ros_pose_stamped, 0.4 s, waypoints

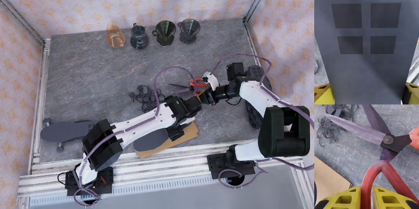R 286 -213 79, 19 68 -71, 60 -65 -46, 10. L 163 -59 75, -1 3 -100, -92 -38 0, 66. Camera -4 3 878, 33 -2 -94, -11 -99 -2
right_pose: {position: {x: 0.2858, y: -0.2126, z: 0.0794}, orientation: {x: -0.886, y: -0.267, z: -0.202, w: 0.322}}
right_gripper: {position: 0.0103}
left_pose: {position: {x: 0.1632, y: -0.0590, z: 0.0752}, orientation: {x: -0.831, y: 0.557, z: 0.012, w: 0.009}}
left_gripper: {position: 0.0656}

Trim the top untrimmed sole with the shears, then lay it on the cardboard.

right_pose: {position: {x: 0.3392, y: -0.2505, z: 0.0428}, orientation: {x: -0.837, y: -0.353, z: -0.372, w: 0.192}}
right_gripper: {position: 0.0000}
left_pose: {position: {x: 0.1608, y: -0.0732, z: 0.0288}, orientation: {x: -0.802, y: 0.596, z: 0.021, w: 0.022}}
left_gripper: {position: 0.0253}
